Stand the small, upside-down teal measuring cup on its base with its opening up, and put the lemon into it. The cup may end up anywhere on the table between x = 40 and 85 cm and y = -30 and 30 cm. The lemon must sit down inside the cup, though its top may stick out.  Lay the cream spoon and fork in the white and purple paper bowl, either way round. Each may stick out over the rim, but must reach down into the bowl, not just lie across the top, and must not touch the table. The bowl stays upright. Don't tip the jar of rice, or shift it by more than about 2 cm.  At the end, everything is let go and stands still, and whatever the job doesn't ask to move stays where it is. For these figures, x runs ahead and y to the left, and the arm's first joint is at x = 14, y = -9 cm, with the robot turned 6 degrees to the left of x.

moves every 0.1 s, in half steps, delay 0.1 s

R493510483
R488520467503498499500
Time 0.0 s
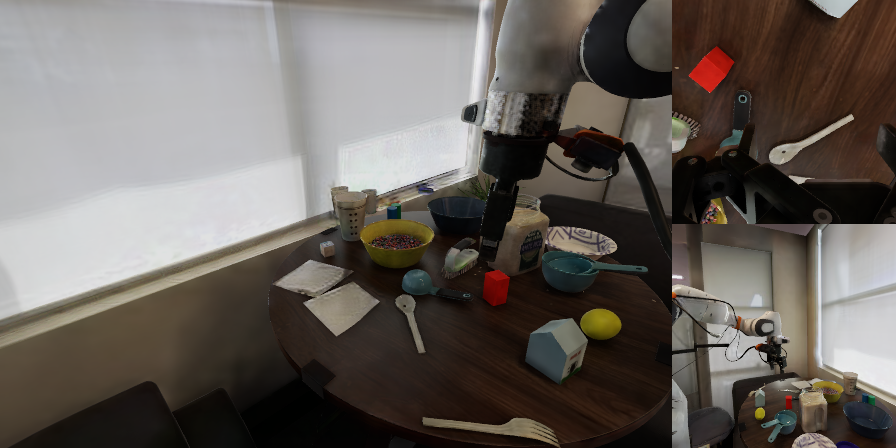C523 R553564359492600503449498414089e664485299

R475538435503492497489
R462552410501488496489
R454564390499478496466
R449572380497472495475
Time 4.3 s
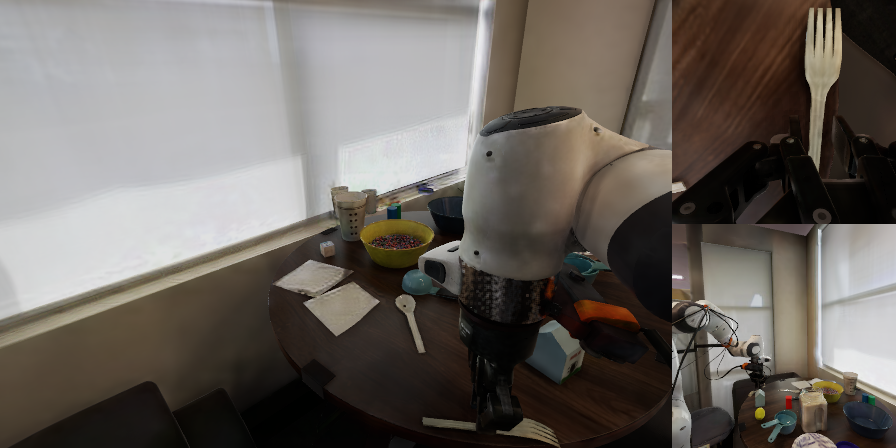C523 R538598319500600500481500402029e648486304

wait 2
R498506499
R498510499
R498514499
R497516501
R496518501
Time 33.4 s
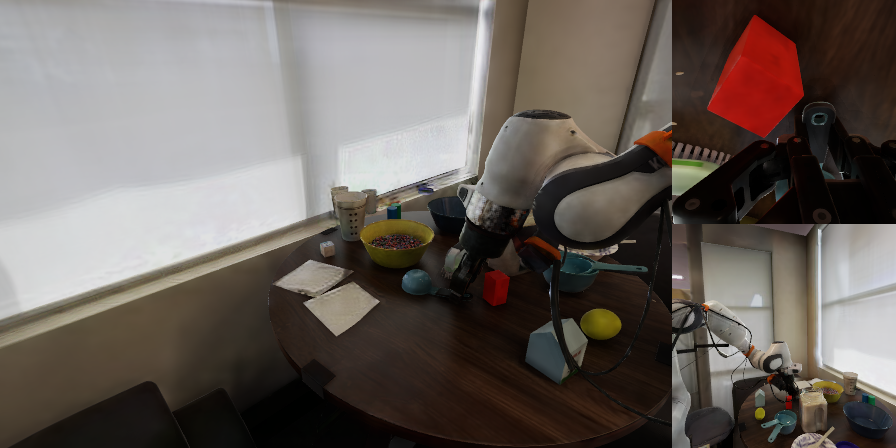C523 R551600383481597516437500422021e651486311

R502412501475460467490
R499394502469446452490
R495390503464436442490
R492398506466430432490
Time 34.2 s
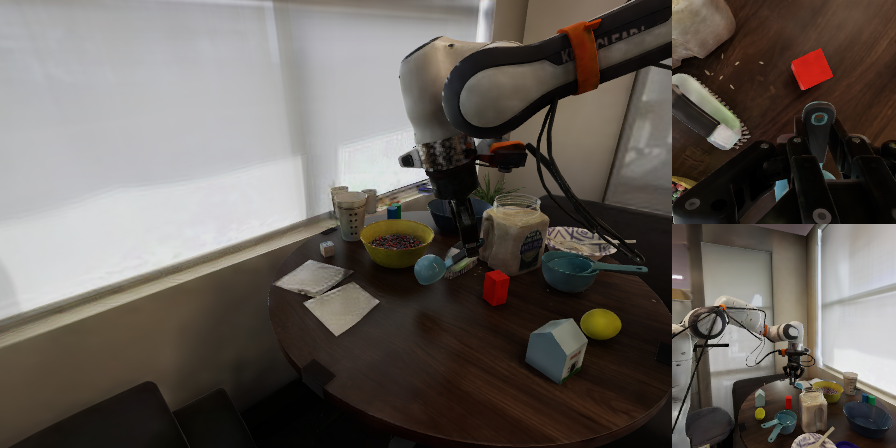C523 R557573383540592502493505400021e634493323

R489420477498424415490
R496430461507424416490
R505436445514426418490
R514460433522426419490
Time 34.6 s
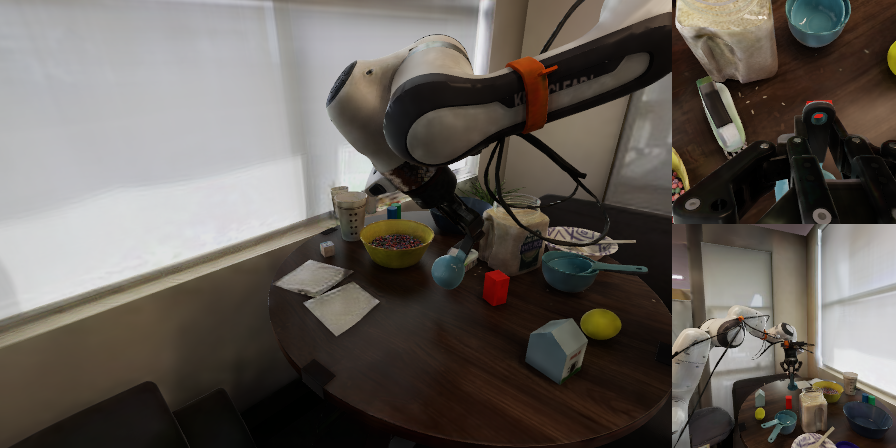C523 R557565381567570524529505404021e621500325

R520480427530426421490
R524510428536430430490
R524530432538434435490
R523536444534448448490
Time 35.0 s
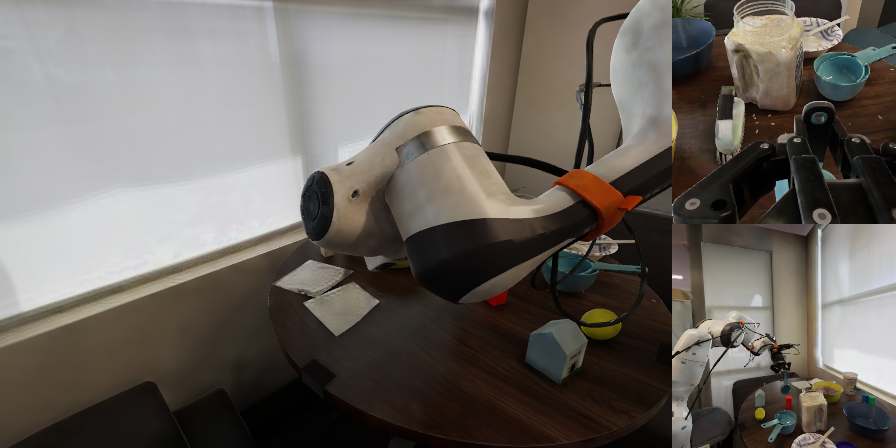C523 R556565372571537560563504423021e616501318

R515536454532460460490
R506528462521474473490
R497520465514486483490
R489512463508494490490
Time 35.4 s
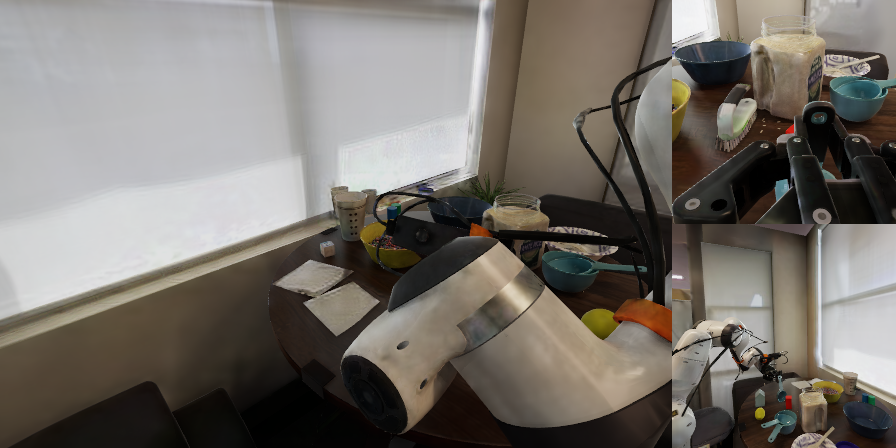C523 R556573365560514578579501439021e614502313

R483512456502500494490
R473516447
R466522438496504499490
R458530429491504501490
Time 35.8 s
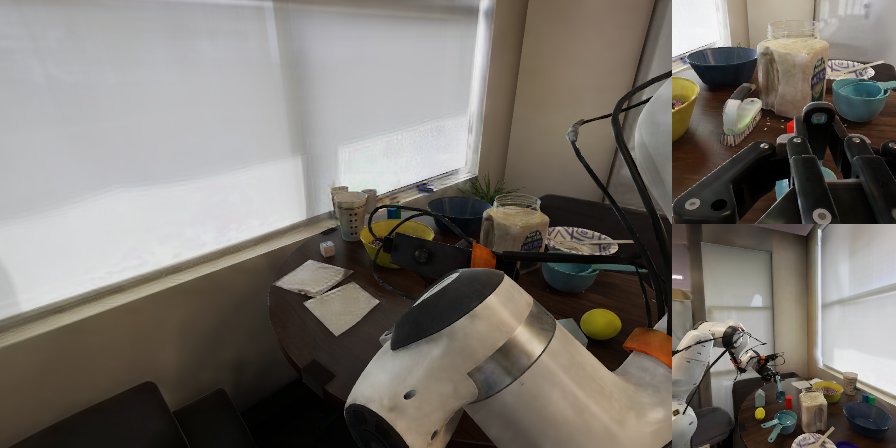C523 R554574361558510581581502442021e611503312

R455538424485506506490
R457548421478508510490
R459560419473510512490
R462572422468510515490
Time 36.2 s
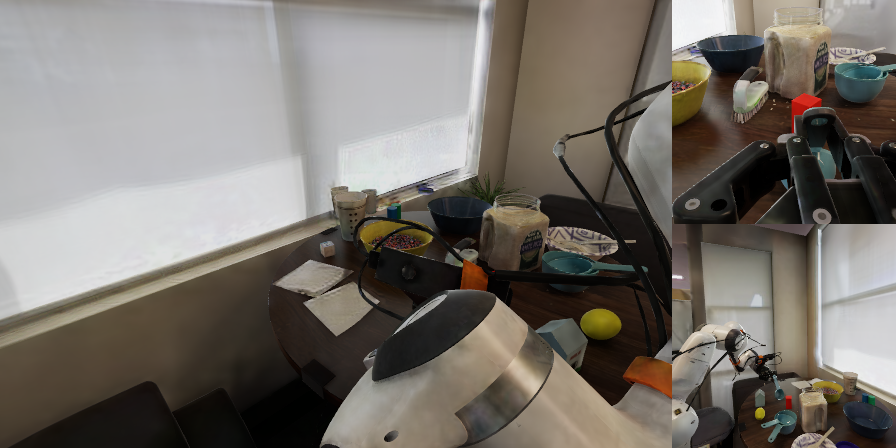C523 R547576353556515581582503443021e607506310

R463582427467508517490
R467586434468506515490
R474588443470506513490
R481584454476508509490
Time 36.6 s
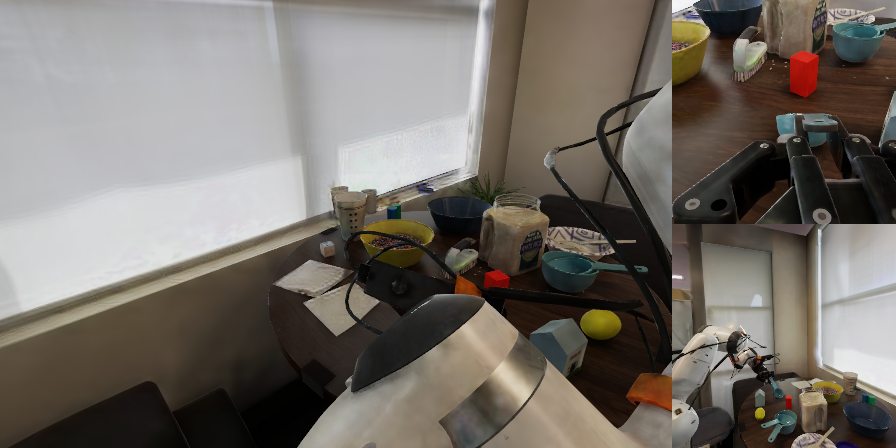C523 R541584345554529579582503443021e604509309

R488576460479508506490
R494564467484508503490
R497556470485508499490
R501540473488508498490
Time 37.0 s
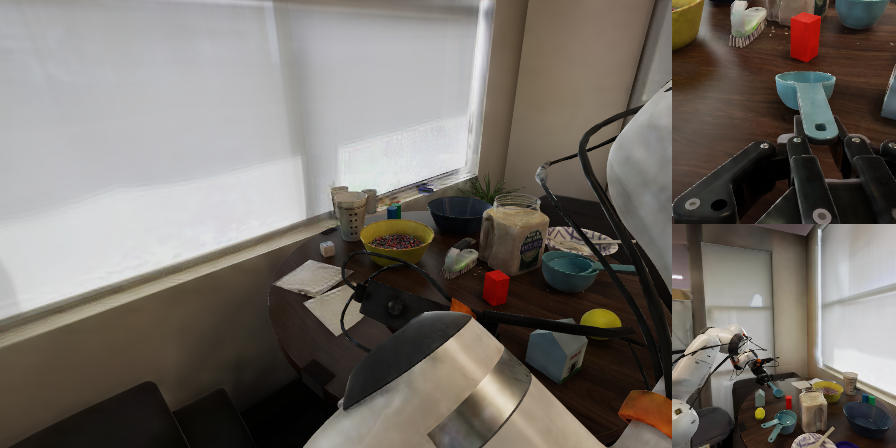C523 R539591343553534577582503442021e603511310

R502528475490508499490
R502522475490506499490
R504516476490506499490
R504516476490506499490
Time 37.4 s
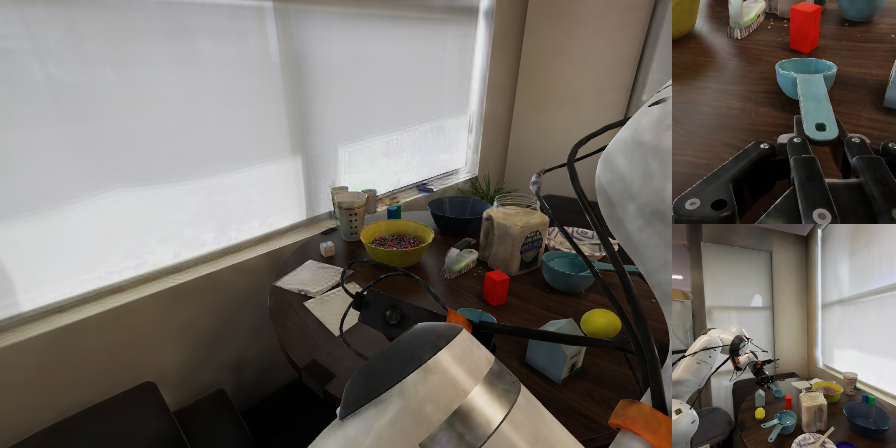C523 R539594343554534577581502442021e601512310

R504516476490506499490
R502512480492506499490
R501508485494504500490
R501504492
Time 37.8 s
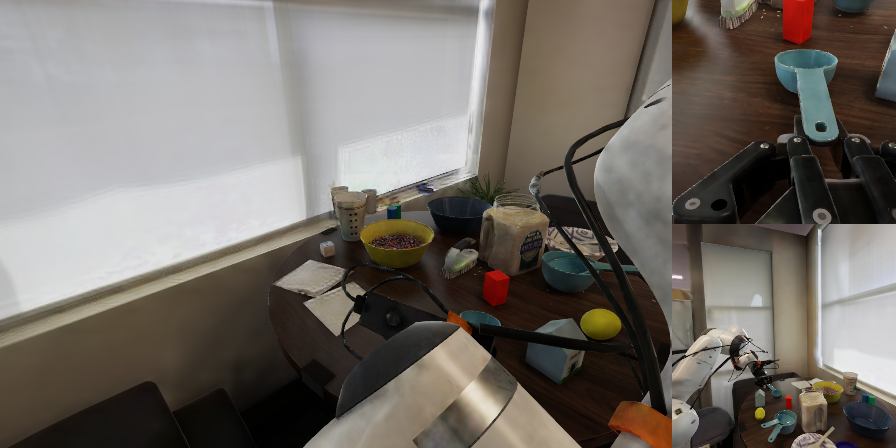C523 R539595340556537574580500440021e601512310

hold
hold
R501496503
R501496503
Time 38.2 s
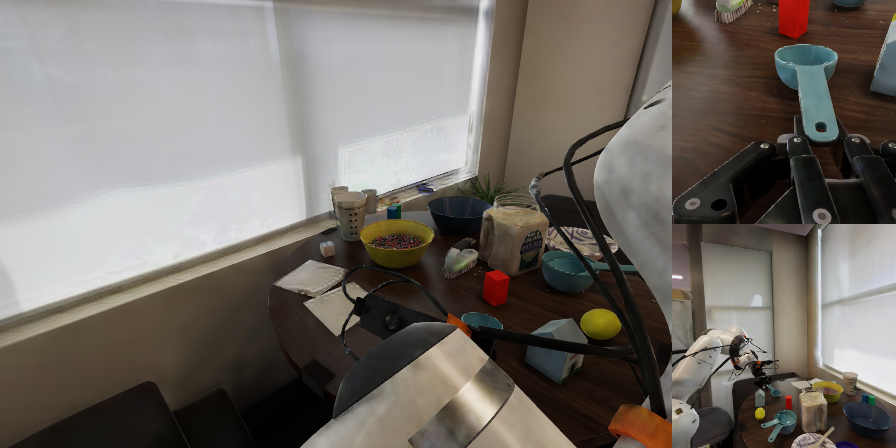C523 R539596339556538573579500439021e601513309

R501496503
R501496503
R501496503
R501496503
R501496503
R501496503
R501496503
R501496503
R499496502
R499496502
R499496502
R499496502
R499496502503498499517
R499496502503498499517
R499496502503498499517
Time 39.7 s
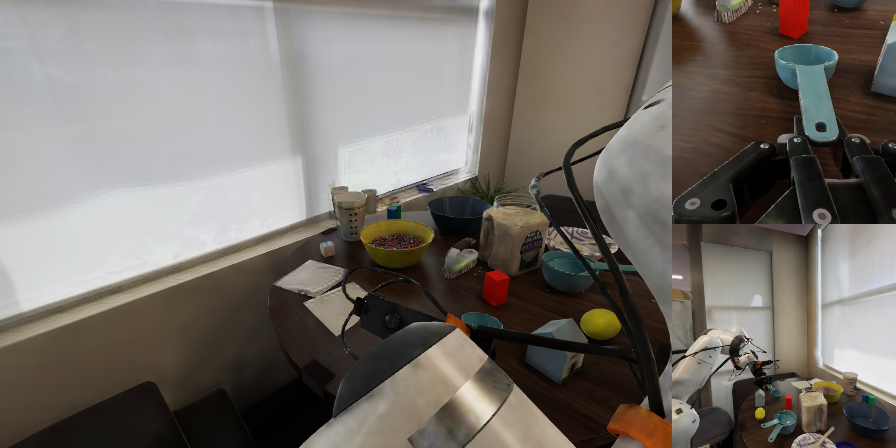C523 R539596340556538573579499439025e601513309

R499496502502498501510
R512480496499502502500
R522466490496506505500
R549442480488516511500
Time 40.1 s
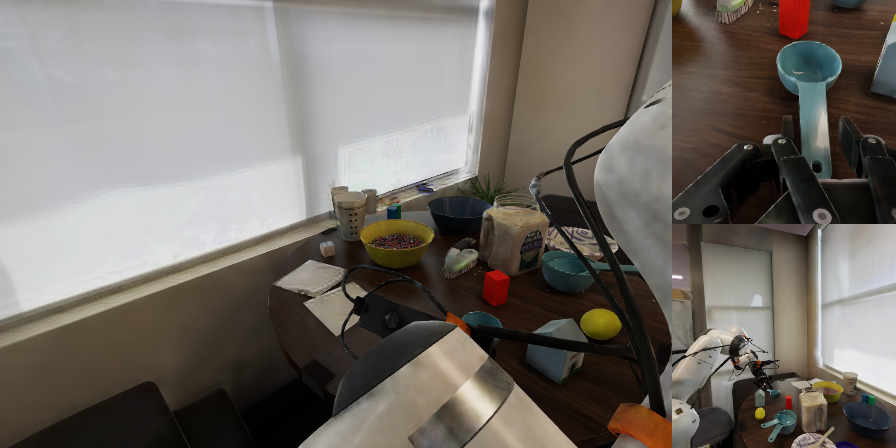C523 R539595339556539573579500439038e603511309

R576424472480524517500
R606412478473534525508
R627408485470540532508
R642426503468544540515
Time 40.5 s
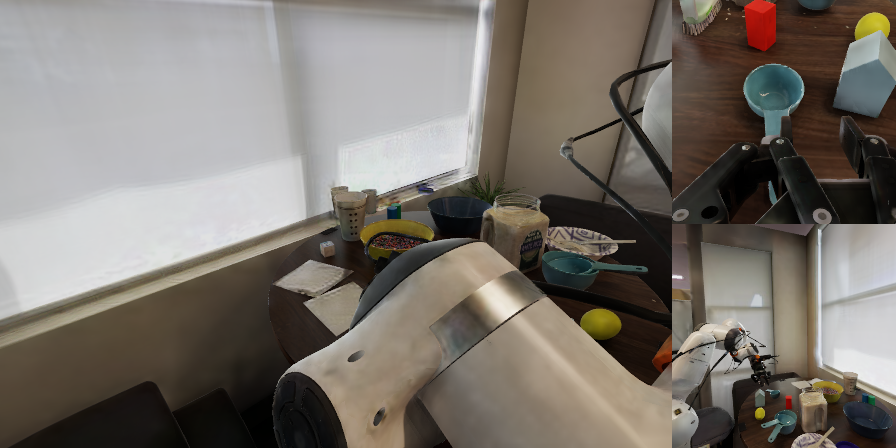C523 R549583335562552559570498429047e614502309

R654446519470548545510
R660478538474548548516
R663502554476548547508
R661528561479544544510
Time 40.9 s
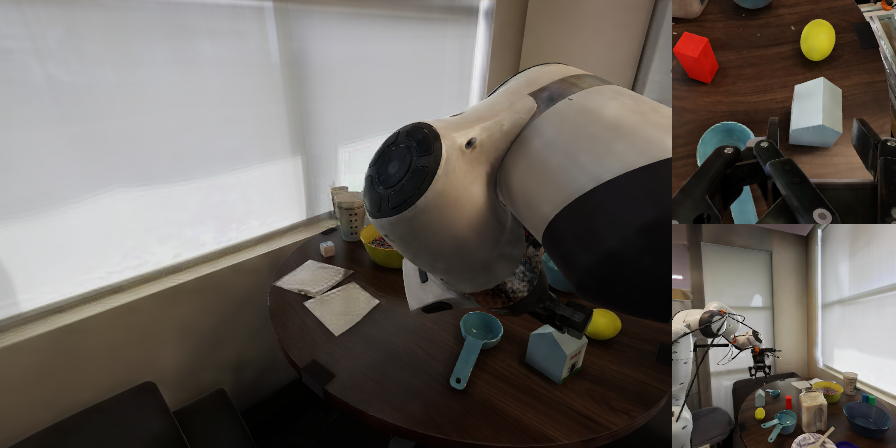C523 R567575340559574534551499414065e638489307

R656544564482542542500
R642554555489534534500
R626558546493526527500
R601552527496516518500
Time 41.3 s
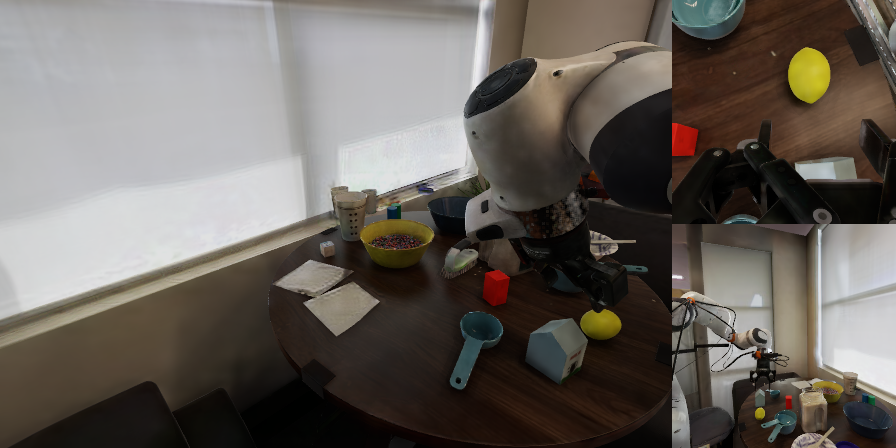C523 R584579351550585518535499407068e657485301

R575546514498510512500
R548532501500506506500
R529522495
R515514492
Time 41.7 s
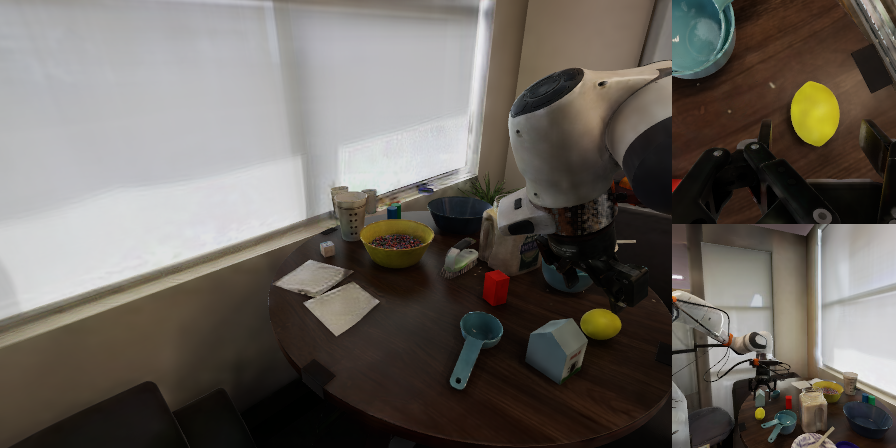C523 R595584355545588515531500405068e666485297

R511510493
R508508494
R508508494
R508508496
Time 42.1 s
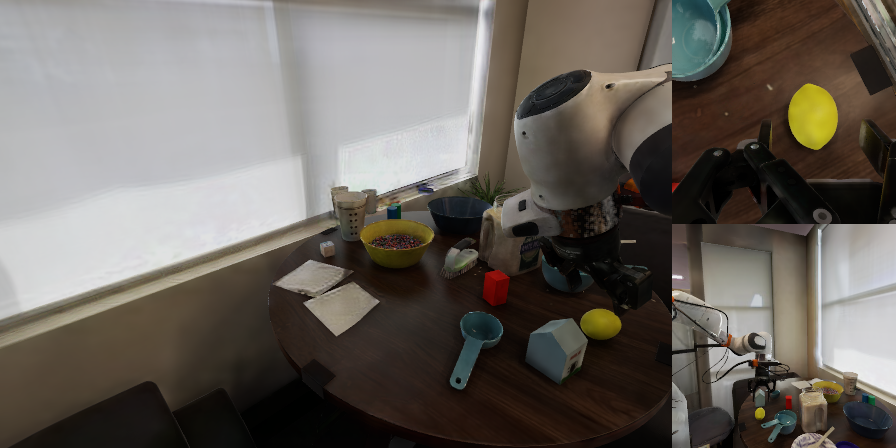C523 R595585354545588515531500405068e667485296

R505504497
R503502497
hold
hold
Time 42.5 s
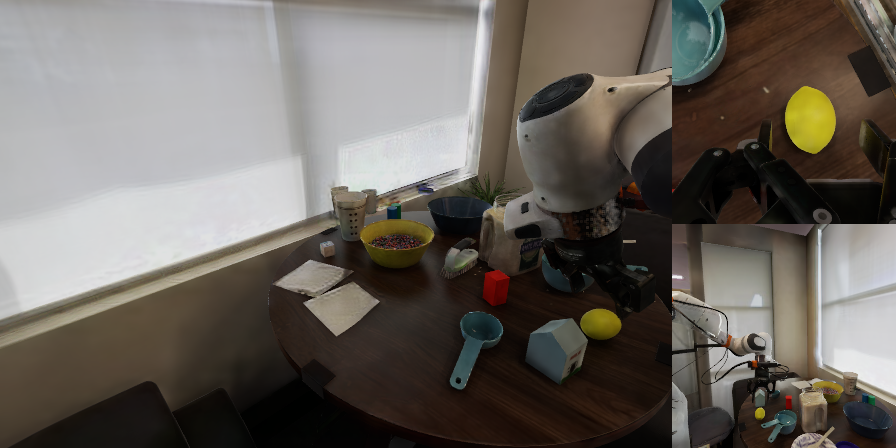C523 R596586354545588514530500405068e668486295

hold
hold
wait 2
R504518501500498500500
R508536502500494500500
